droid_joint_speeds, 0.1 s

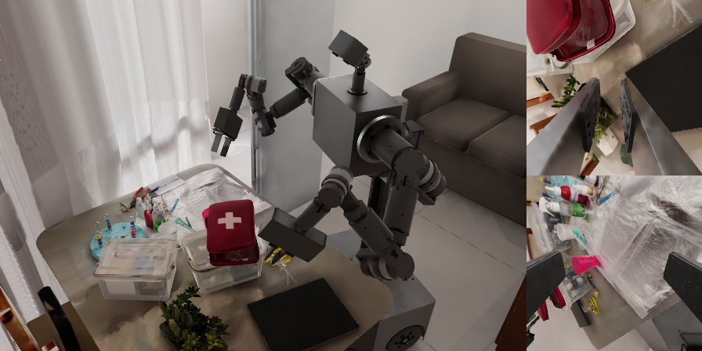R joints 138 -68 61 118 50 -99 -82, 426 -277 179, 49 44 -75, -51 -56 -66, 86. L joints -135 -52 109 -113 -66 105 78, 462 394 227, 35 -36 -87, -76 43 -48, 16. Camera 795 1238 1120, -28 -77 -56, -94 34 0

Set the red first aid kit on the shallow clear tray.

[-0.23, -0.17, -0.13, 0.06, -0.54, 0.30, 0.24, 0.00, -0.05, -0.05, -0.13, 0.60, -0.29, -0.25, 1.48, 0.95]
